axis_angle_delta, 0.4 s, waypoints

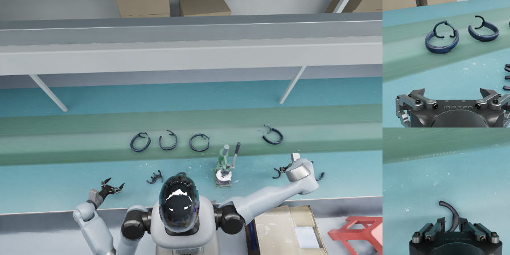R 335 -722 49, 22 -2 -98, -14 -99 -1, 25. L 302 461 111, 75 -29 -59, -37 -93 -2, 103. Camera -99 -34 1360, 55 -2 -84, -4 -100 0

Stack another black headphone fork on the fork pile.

right position: -0.5 -0.7 -0.6; rotation: 0.14 -0.15 -0.98 3.0; gripper: 2.6
